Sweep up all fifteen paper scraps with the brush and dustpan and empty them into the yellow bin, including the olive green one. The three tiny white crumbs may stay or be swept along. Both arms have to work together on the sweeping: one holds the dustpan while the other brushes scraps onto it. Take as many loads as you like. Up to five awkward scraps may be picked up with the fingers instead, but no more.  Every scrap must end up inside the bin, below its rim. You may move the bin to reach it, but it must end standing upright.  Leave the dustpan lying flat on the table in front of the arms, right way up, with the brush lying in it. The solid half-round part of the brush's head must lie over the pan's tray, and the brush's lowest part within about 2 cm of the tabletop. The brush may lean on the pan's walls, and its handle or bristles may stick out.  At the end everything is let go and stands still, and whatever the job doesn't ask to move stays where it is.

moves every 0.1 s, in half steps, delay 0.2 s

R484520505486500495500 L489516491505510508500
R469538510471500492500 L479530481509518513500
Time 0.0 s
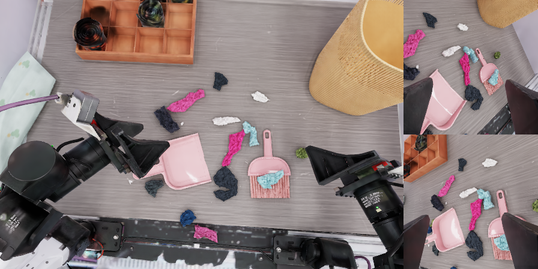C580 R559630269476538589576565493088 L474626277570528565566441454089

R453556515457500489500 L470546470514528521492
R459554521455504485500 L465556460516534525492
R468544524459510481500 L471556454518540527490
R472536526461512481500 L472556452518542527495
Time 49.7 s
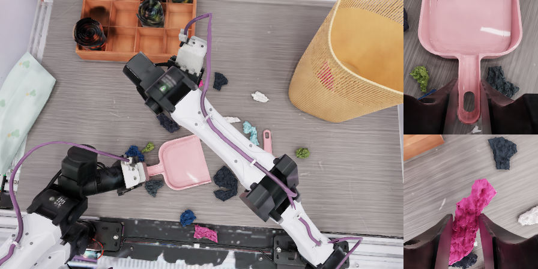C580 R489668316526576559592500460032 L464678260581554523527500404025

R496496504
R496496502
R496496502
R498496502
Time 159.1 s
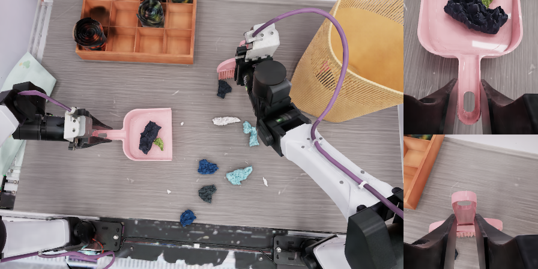C580 R524651333482528594598499519021 L440667283587549504504500400025

R528498418498508502490
R530496418500510502490
R528506422498510502490
R530510418496510502490
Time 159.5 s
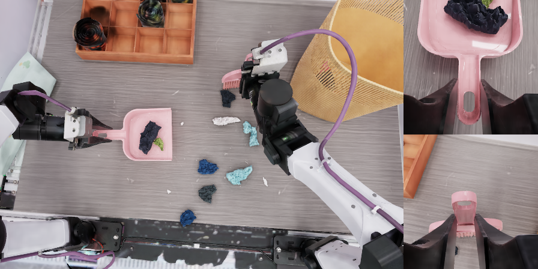C580 R528651323486528595599499515021 L440667283587549504504500400025

R532510415496510502490
R530516422494510500490
R532516415494510498490
R534520411494510498490
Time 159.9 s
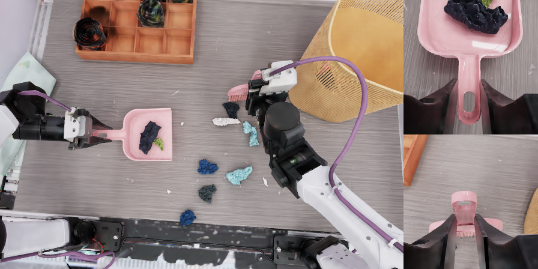C580 R532650312490528596599499511021 L440667283587549503504500400025

R532530417490510497490
R532532415490508497490
R530532420490508497490
R528540418488506495490
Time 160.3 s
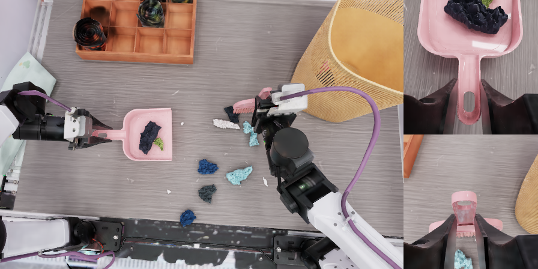C580 R535648303493525596600501507021 L440667283587549503504500400025

R527538424488506495490
R525540434485504493490
R525546436483502491490
R522536444481500489490
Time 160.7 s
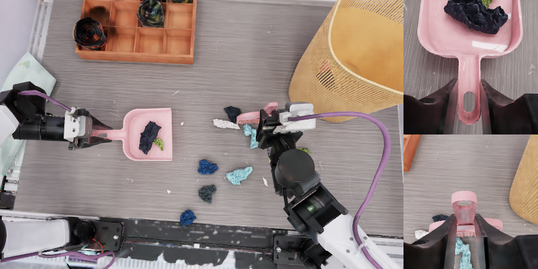C580 R537647294494525597600501506021 L440667283587549503504500400025

R519522453479498487490
R507474479487500493490
R496428504496500498490
R500424502500484502490
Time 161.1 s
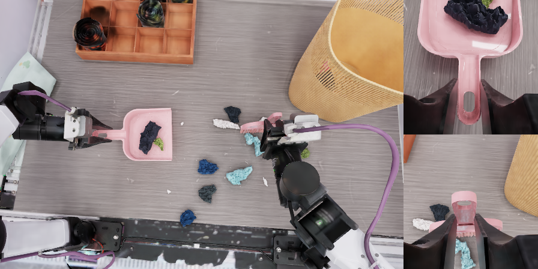C580 R540647289494530595600499506021 L440667283587549503504500400025

R513454485498468500490
R527504462489454493490
R524524450485442487490
R510542443483432483490
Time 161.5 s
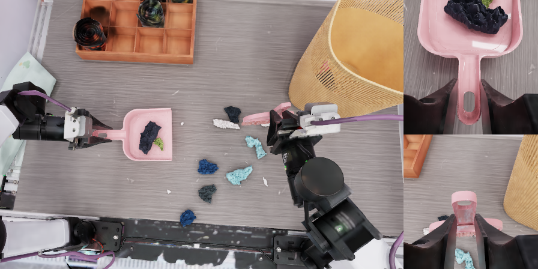C580 R543631291488522597599503512021 L440667283587549503504500400025

R500556440479426483490
R493558436479424483490
R487554435479422487490
R476546444483436491490
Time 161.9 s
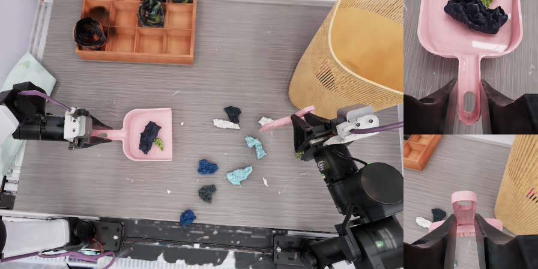C580 R550630287469525592595498532021 L440667283587549503504500400025

R474532444486438495490
R472518448490440497490
R480510451492444499490
R485504461494458500490
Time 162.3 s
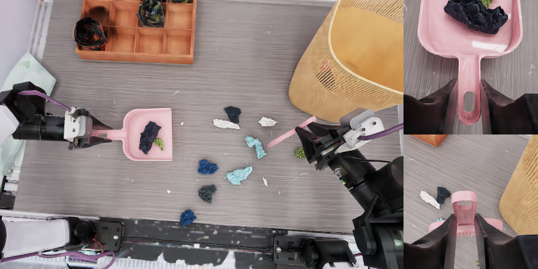C580 R551634282450531581584497554021 L440667283587549503504500400025

R479508459494458502490
R479510459492460503490
R485506459492462503490
R489502461492462503490
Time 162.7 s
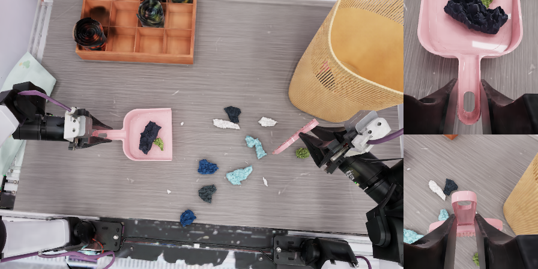C580 R552634280439533572576497565021 L440667283587549503504500400025

R487504459492464503490
R481508461492470505490
R477510464492476507490
R475508466493482509490
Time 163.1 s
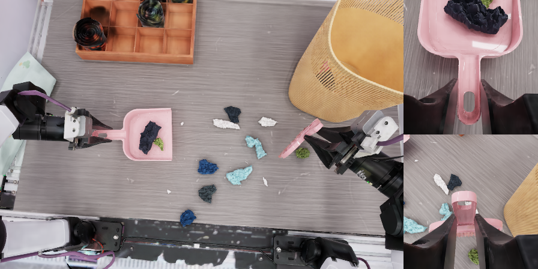C580 R555633279433534566569495572021 L440667283587549503504500400025

R478506472493486509490
R480506473493488509490
R480506475493488509490
R484504479492490507490
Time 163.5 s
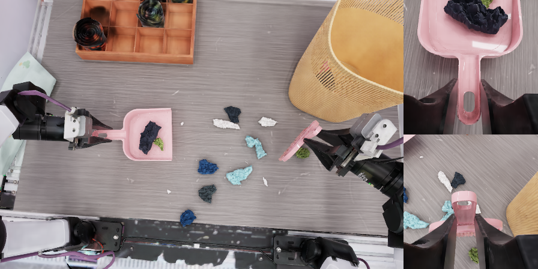C580 R554634277431534563566495575021 L440667283587549503504500400025

R487504483494492504490
R493502490496496502490
R498500496
hold
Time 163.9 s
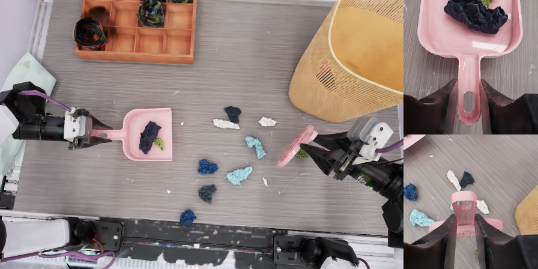C580 R552634275427534559563499578021 L440667283587549503504500400025

hold
R502496504
R502498504
R502498502
hold
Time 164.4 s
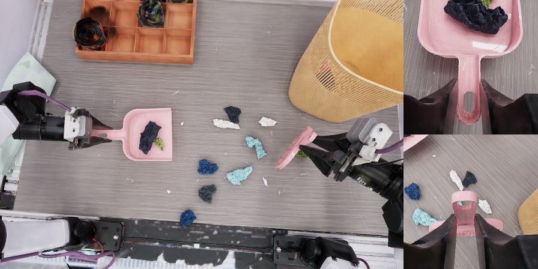C580 R552634274427534559563500578021 L440667283587549503504500400025

hold
L520496521500508502490
L539494543500514504490
L550490561500520506490
L552492576500520506490
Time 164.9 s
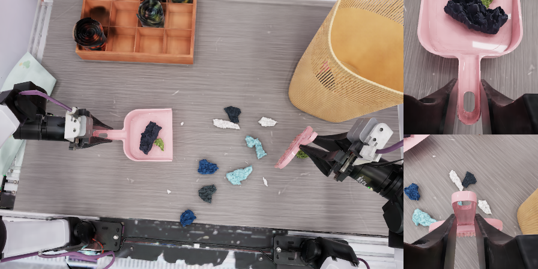C580 R552634275427534559563500578021 L443666283587549500500500400025

L550496577501518508490
L543498567499516508490
L545498565499518510490
L545498565497518510490
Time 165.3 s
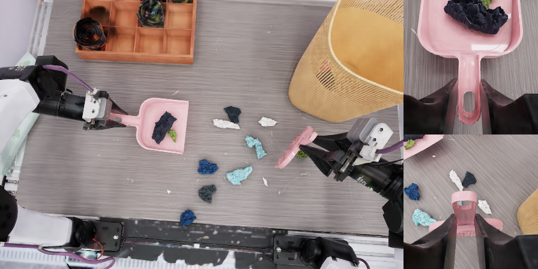C580 R552634275427534559563500578021 L452664294586550491488502401025

L530502548495514510490
L529506542493516513490
L529506538491516515490
L534504548493518517490
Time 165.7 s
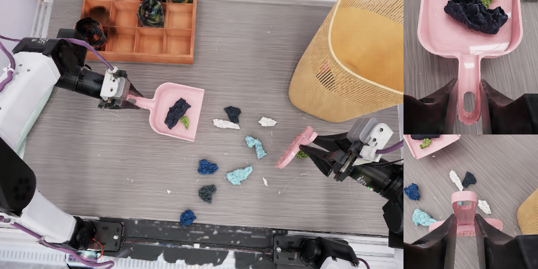C580 R552634274427534559563499578021 L460662304585551484480504402025

L535506546495520516490
L528512532493514517490
L522516524493510515490
L520528525493506515490
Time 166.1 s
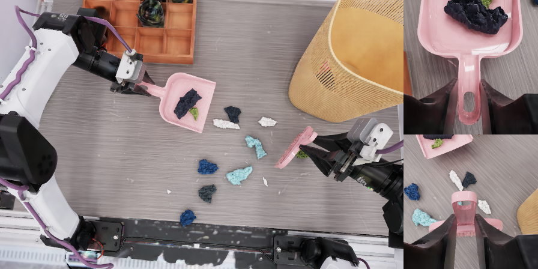C580 R552634274427534559563499578021 L468661313582553477471504404025

L524538532493504515490
R516512525502502502490 L518554529497506518490
R532524548502504504490 L510566521498508522490
R543534565504506506490 L497566512499508520490
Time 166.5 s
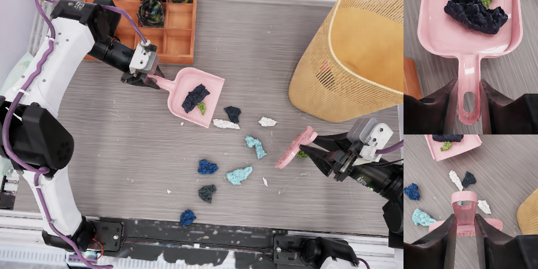C580 R552634275427534559563499578021 L474663318580554474468503405025

R539538563503504508490 L491558515501506516490
R526530548507500508490 L487548513503506514490
R510526523509496507490 L487540515505504512490
R499532508505494508490 L489536515507504510490
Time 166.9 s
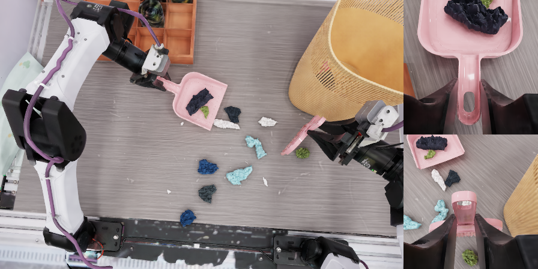C580 R560639285431533564568499574021 L475671317576557470465498406025

R492540497501494508490 L489534515507504508490
R489536493499494508490 L489532515507504508490
R489532491497494508490 L489532511507504508490
R489530493497494508490 L489530511507504508490
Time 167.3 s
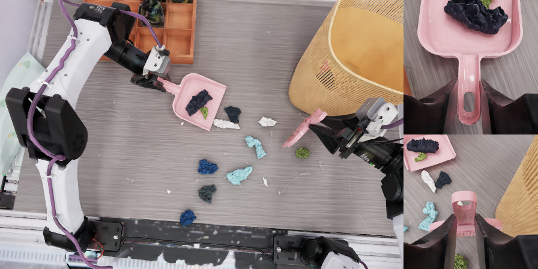C580 R561642287431531565567496574021 L475672318576558470465498406025

R489532491495494508490 L489528511507504508490
R489536489495496508490 L489530509507504508490
R489536489494496506490 L489530509505504508490
R489532489494496506490 L490528507505504508490
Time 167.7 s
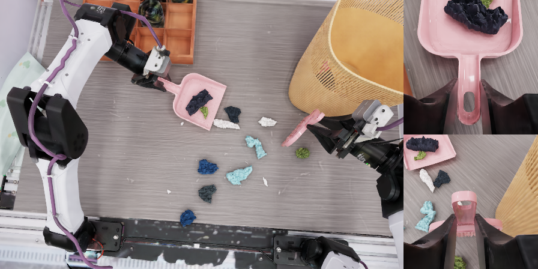C580 R561645287430530565567496574021 L475673318576558471465499406025

R489524489494496506490 L490526505502502506490
R491522489494496506490 L490522505502502506490
R491520489493496509490 L492520505502502506490
R491520489493496509490 L492516505
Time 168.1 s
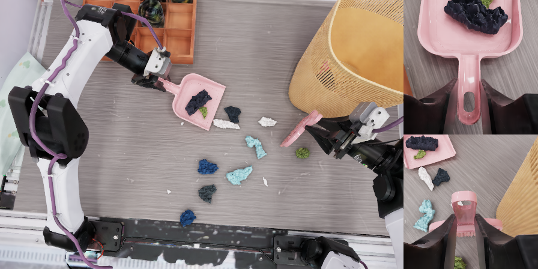C580 R561646288430530565567495574021 L475674319575559471464499407025

R489520487493496509490 L494512502
R489520487493496509490 L496506502
R489516487492496507490
R493508492494498506490
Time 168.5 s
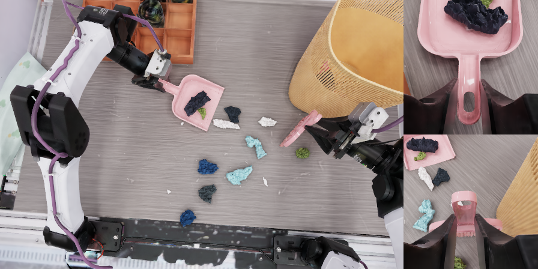C580 R560648287430530564567496575021 L474676319574561470463499407025

R496502496
R498502496
hold
hold
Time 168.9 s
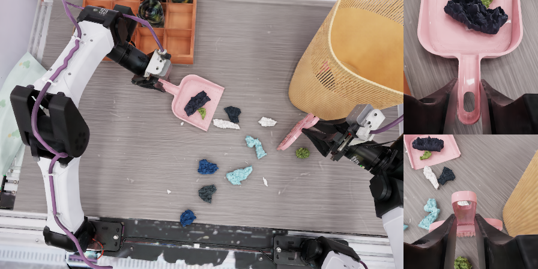C580 R559649286428529563566500575021 L474676319574561470463499407025

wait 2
R500504502
R500508502
R500514502
R500516502
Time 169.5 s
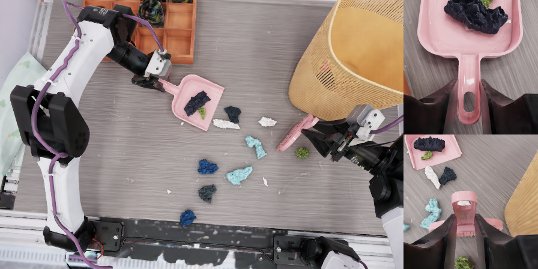C580 R559649286428529563566500575021 L474676319574561470463499407025

R500516502
R502514502
R502514504
R502514504
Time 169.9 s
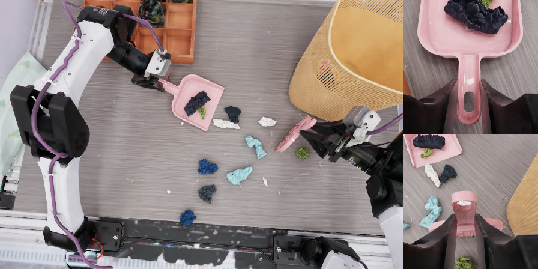C580 R559652286428529563566501575021 L474676319574561470463499407025

R502514504
R502518502
R502522500
R500500500500500500490
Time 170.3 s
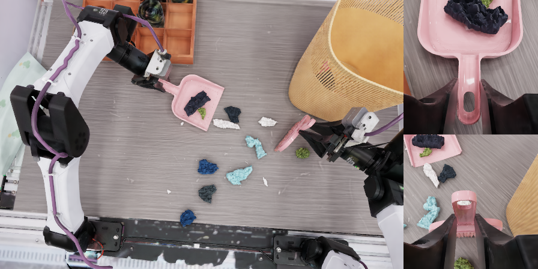C580 R559652286427528563565500576021 L474676319574561470463499407025

hold
hold
hold
R500494502 L500502500
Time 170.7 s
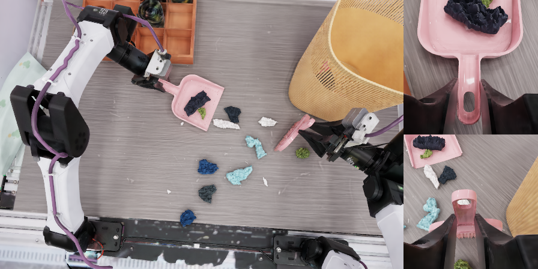C580 R559652286427527563565499576021 L474676319573561470463499407025

R500488504500504498490 L500504500
R495486510
R489486517
R470484528502502496490
R453484538504498496490
R437484545506494496490
R433484551506494498490
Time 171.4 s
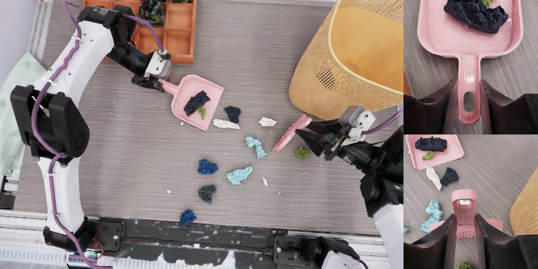C580 R554652287425528561563501577021 L474677319573561470463499407025

R432484553506494498490
R430482553504494498490
R428484553504494498490
R426484553504494498490
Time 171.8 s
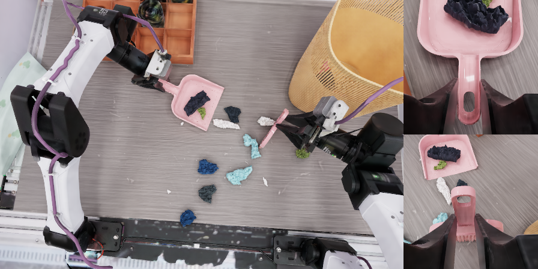C580 R542653291420528554556501583022 L474677319573561471463500407025

R426484551506494500490
R425484549506492500490
R423484550506492500490
R421484550504492500490
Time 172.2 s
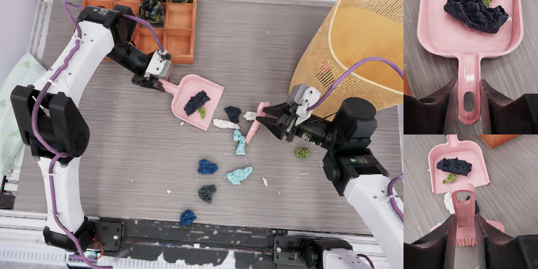C580 R530653296416528547549502587022 L474677319573561471463500407025

R419484548504492500490
R419484546504492500490
R425484542504492500490
R431484539506492500490
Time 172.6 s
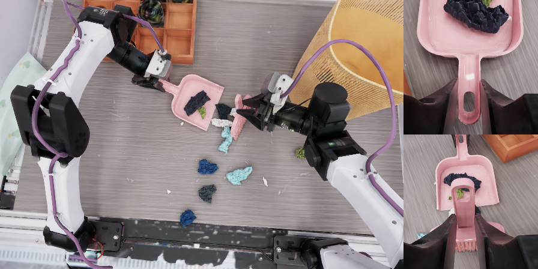C580 R518653300413529539542502591022 L474677319573561471463500407025

R440482536504496500490
R448480534504498498490
R458474529
R464470527502504498490
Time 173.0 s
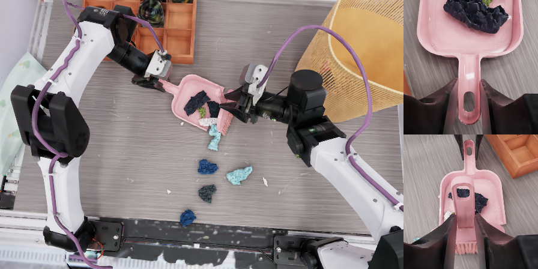C580 R508654303410529533536503593022 L474677319573561471463500407025

R470460522500504498490
R467452518500502498490
R477426520506502500490
R489408519512504501490
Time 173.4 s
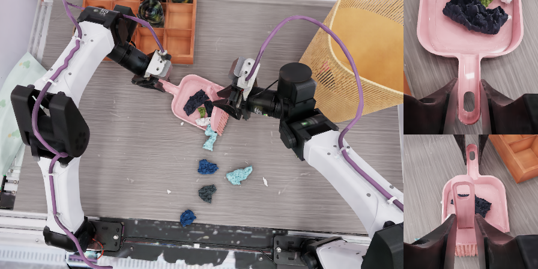C580 R505652304411532532535506593022 L474677319573561471463500407025

R499392520516504503490
R503404516516504503490
R530418502516512503490 L502496498
R557440488514520501490 L500496498
